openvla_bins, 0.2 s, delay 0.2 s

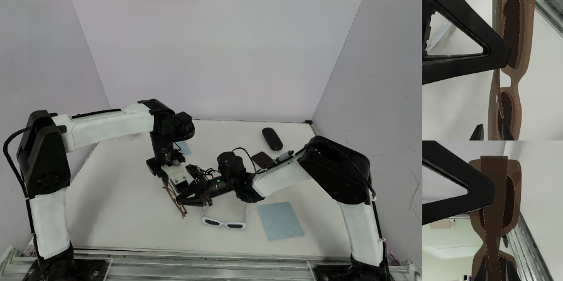R -93 182 623, -94 32 -10, 13 64 76, 15. L -135 131 654, 1 83 56, -81 33 -47, 16. Camera 674, 2 -75 -66

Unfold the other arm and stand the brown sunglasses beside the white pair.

128 128 128 128 129 128 23 129 128 128 128 128 129 4
